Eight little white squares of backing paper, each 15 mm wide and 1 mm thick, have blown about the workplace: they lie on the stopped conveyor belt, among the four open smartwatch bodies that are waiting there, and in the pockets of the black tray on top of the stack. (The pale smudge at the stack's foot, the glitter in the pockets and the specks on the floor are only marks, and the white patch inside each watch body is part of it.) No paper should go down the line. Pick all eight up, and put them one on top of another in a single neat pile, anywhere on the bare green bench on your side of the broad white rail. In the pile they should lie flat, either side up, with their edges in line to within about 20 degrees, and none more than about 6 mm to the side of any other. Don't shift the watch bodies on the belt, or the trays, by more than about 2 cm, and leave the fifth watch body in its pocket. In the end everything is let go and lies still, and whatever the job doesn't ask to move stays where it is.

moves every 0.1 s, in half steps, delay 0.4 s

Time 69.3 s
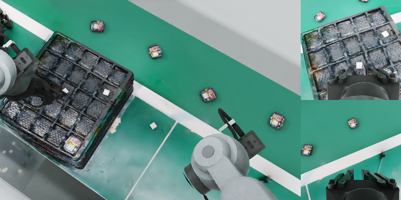C571 R557722286529593521557501418022e565604199 L444721330525593526566503425022e372596358

L499504498
hold
hold
L499492498
L499480498
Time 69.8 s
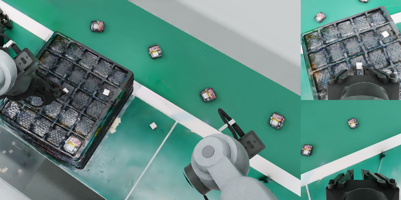C571 R557722286529593521557501418022e565604199 L445721330525593526566503425015e372596358

L508466497
L517456496
L554466483499504498500
L587480468499506498500
L606492465501506497500
L612498463501506497500e608536507
